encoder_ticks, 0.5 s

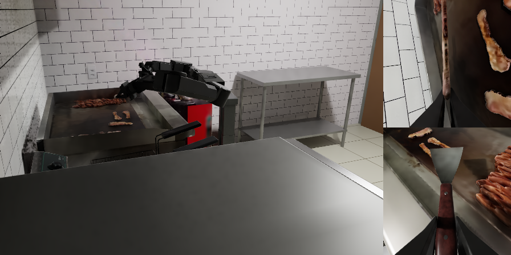R joints -91 78 80 -98 -106 35 55, 523 -302 488, 39 69 -61, 84 -54 -7, 24. L joints 116 -40 -110 102 38 -16 -34, 660 104 509, 79 -39 -48, -47 14 -87, 6. Torso joints 100. Base. Camera 513 1984 995, -13 -93 -34, -99 14 0
1007,2934,2954,931,845,2445,2673,24,3362,1587,801,3207,2477,1867,1664,6,100,0,0,2048

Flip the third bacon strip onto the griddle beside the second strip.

998,2944,2951,969,823,2482,2712,0,3380,1606,801,3193,2513,1847,1634,0,100,0,0,2048
